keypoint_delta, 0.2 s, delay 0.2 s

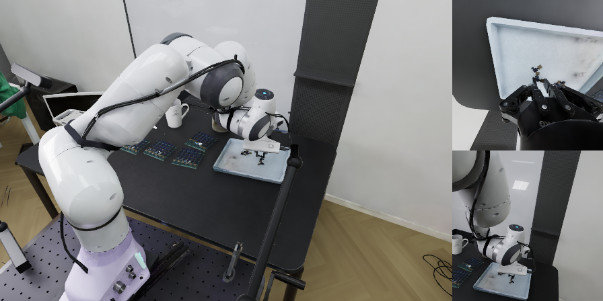R 135 822 985, 5 97 25, -98 0 21, 25. Camera 862, -1 63 78, 100 1 0

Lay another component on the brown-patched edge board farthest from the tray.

R424483516464500510511500492
